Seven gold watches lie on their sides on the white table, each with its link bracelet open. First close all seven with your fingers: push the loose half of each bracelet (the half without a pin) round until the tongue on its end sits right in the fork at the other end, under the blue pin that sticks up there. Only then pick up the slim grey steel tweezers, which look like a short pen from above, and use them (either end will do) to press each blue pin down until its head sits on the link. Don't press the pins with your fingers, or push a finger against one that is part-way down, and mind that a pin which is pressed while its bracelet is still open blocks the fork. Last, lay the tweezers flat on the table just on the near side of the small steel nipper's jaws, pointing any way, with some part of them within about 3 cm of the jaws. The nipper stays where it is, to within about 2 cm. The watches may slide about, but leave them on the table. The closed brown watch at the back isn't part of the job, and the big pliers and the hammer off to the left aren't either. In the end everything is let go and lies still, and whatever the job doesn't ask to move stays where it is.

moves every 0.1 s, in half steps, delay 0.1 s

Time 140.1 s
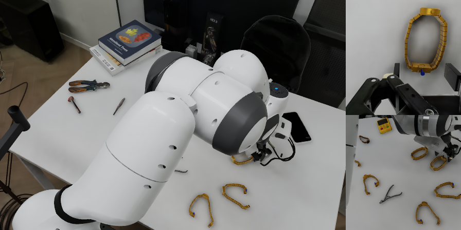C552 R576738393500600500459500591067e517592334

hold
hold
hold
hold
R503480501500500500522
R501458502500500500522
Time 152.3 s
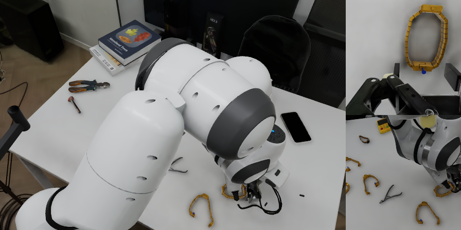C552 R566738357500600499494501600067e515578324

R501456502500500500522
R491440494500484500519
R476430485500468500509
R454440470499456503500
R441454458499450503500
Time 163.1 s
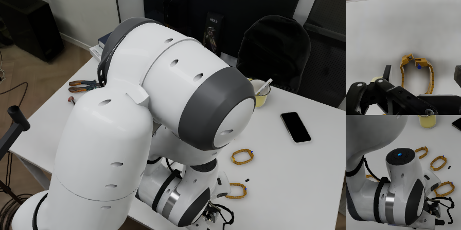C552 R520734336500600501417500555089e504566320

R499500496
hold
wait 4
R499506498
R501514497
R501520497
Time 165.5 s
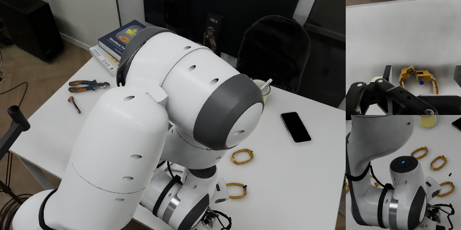C552 R519741334498600499417499556089e509572324

R510500508502498496492
R509496506502498496492
R508494504502500496486
R507492503501500497493
R506490501501500497484
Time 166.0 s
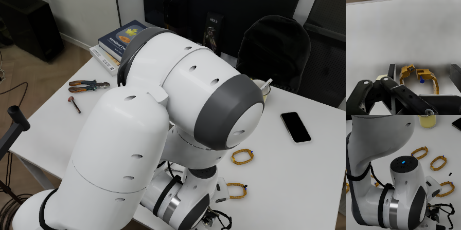C552 R520741335498600500417499556076e509573324

R506488501501500497491
R506486501501500497482
R503484501501500497491
R502482499499500498479
R500500500500500500500
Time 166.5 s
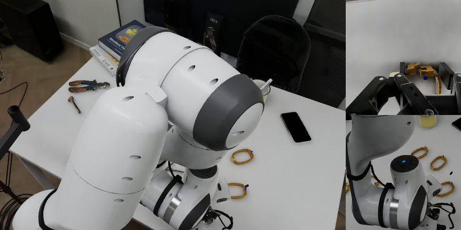C552 R521740335499600501417499556052e509572323

R500500500500500500504
R499502498500500500508
R499502498500500500507
hold
hold
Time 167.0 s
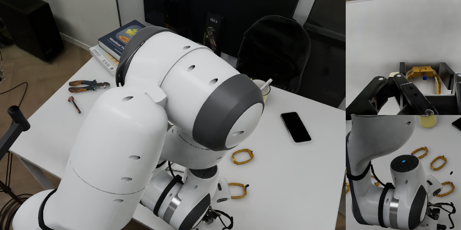C552 R521740335499600501417499556053e509572323

hold
hold
R500476500500500500537
R500452500500500500537
R500448500500500500534
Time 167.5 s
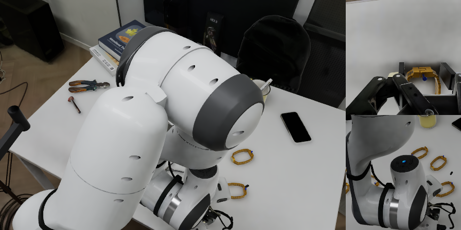C552 R521740335499600501417499556060e509571323

R499448498500500500524
R487446516500488500514
R473446535498478501500
R461452557498472501500
R454460571497470499500
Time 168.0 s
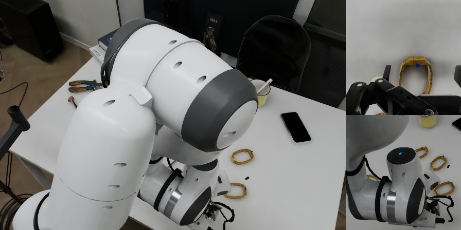C552 R520734339499600501415499552089e504566320

R455468573497472499500
R457476576497472499500
R459482580497474499500
R466486575499476498500
R464488579499476498500
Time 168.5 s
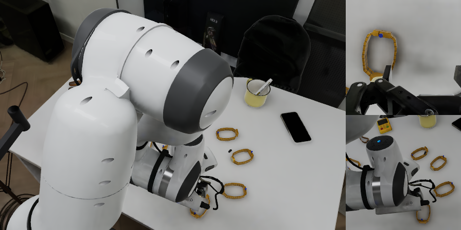C552 R511731353499600501407499536089e496563323

R460490581497474499500
R463492578497476499500
R462494580497476499500
R462496580496474498500
R464500576496474498500
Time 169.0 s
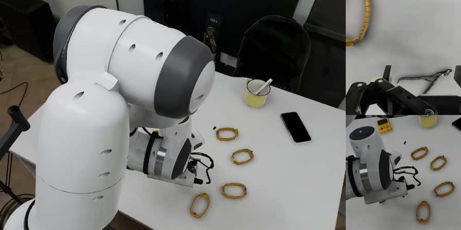C552 R504729367499600501402499521089e491563327

R462502580497474499500
R459504583497472499500
R464506576497474499500
R468510574497472499500
R470512568497474499500
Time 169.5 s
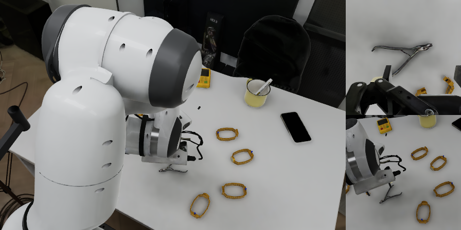C552 R496728382499600501400499506089e487565331

R475512560496474498500
R483510543496480498500
R485512536496480498500
R487514530497480499500
R489514527497480499500
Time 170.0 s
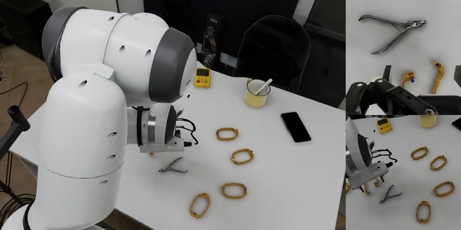C552 R492729391499600501400499493089e485568334

R489514524497480499500
R492510517497484499500
R494512513497490499500
R494514513497494499500
R494518513496494498500
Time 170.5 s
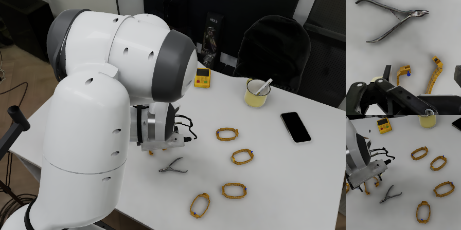C552 R490731394499600501401499486089e486570336

R493518512496496498500
R495514511
R499508506
R503504505
R504502502
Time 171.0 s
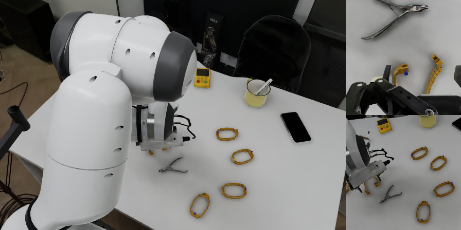C552 R489733395499600501401499484089e486572338

R504502502
hold
hold
hold
hold
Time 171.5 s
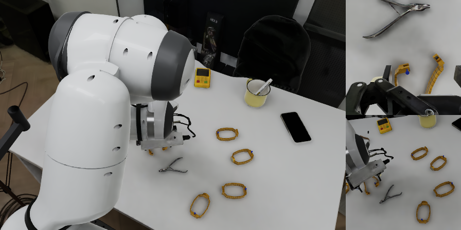C552 R489734396500600499401500483089e485572339

hold
hold
hold
hold
R500506500
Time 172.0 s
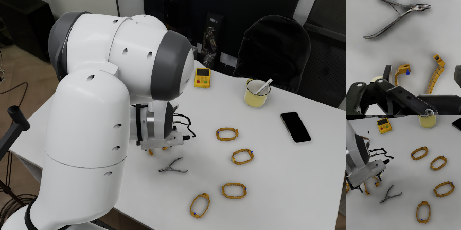C552 R490734396500600499401500484089e485573339

R500514500
R500520500
R500526500
R499522503
R499518506
R498512508
